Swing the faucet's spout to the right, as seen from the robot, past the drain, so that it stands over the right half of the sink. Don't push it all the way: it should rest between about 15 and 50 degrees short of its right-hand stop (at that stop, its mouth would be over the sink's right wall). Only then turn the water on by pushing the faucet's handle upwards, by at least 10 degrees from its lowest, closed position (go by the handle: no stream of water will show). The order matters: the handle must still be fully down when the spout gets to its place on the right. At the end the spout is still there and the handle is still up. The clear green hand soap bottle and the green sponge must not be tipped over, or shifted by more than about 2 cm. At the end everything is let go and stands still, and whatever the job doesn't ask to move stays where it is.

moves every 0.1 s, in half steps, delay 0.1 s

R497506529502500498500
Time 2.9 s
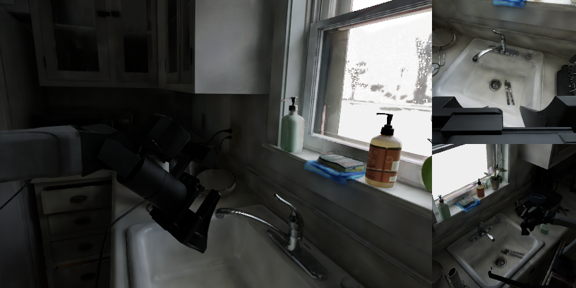C513 R490574362554569547565501424074

R494510558501500496500
R493516585503500493500
R499522565
R509528563500510498500
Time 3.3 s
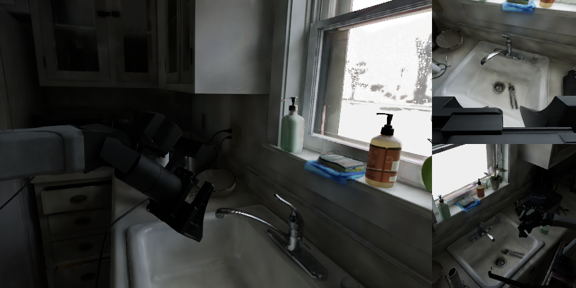C513 R488574371554567552569501427074

R512526567501514496500
R507528586503512495500
R506524568503510495500
R510522565503512495500
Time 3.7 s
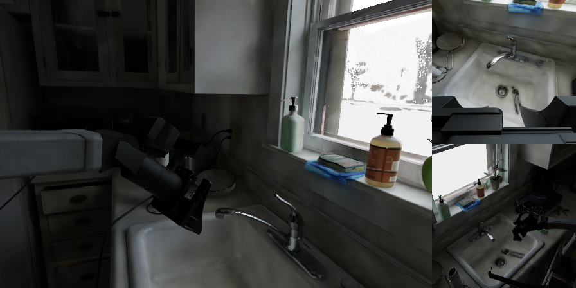C513 R487577382556565552568500426074

R511520571505514493500
R508524590505512493500
R506524570503510495500
R510526565503512495500
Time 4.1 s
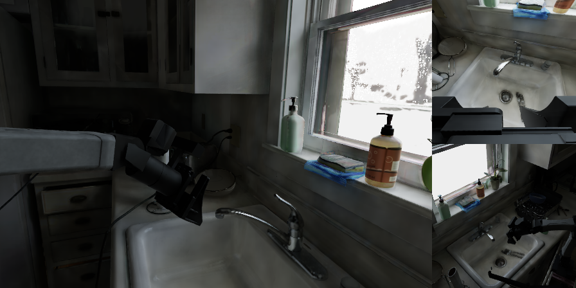C513 R487578393559562552566500425074

R510524569503514493500
R507526588505514491500
R504528570503510495500
R508532566503512495500
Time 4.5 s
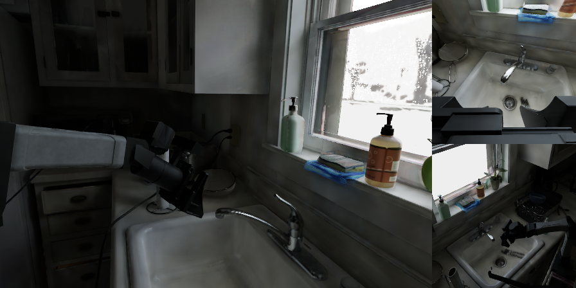C513 R487580405563558552564500423074

R514532569503514493500
R514532589505514491500
R507534572503510493500
R508536568501510494500
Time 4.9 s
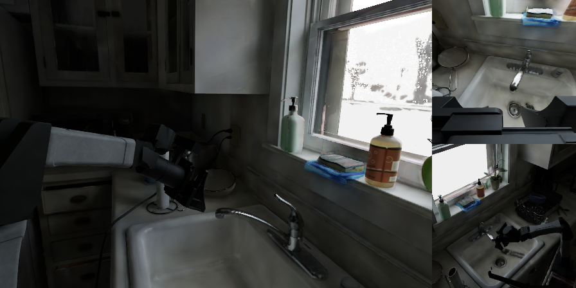C513 R488581416567554552561500421074

R516536568503514491500
R521536586504514489500
R514538567503512493500
R517544562501512492500
